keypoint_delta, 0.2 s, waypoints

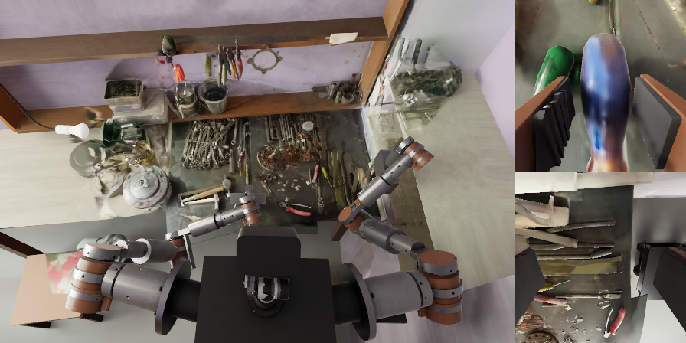R 481 1116 596, -1 100 1, -3 1 -100, 72. L -37 1252 599, 0 90 43, 100 0 1, 38. Camera 1300, 0 86 51, 100 0 0

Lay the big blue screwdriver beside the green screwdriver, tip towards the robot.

R502501499500500500500500500 L500504500462500500537500500
